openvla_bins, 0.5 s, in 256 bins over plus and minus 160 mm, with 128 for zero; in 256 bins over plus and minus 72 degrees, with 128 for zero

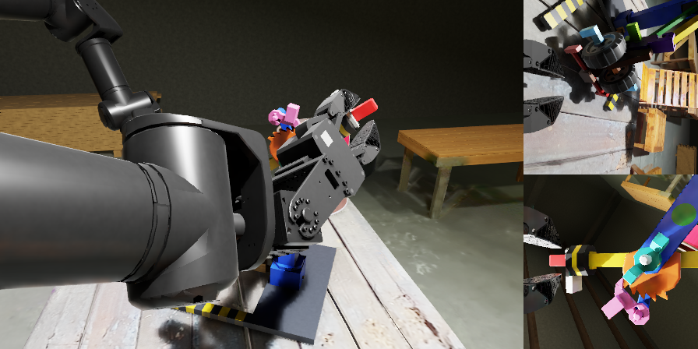R 133 -81 516, 50 -51 70, -57 -80 -18, 33. L -197 95 793, 37 76 -54, -91 18 -37, 23. Camera 467, 0 -91 -41

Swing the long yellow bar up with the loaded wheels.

130 126 131 128 128 128 93 128 128 128 128 128 128 63
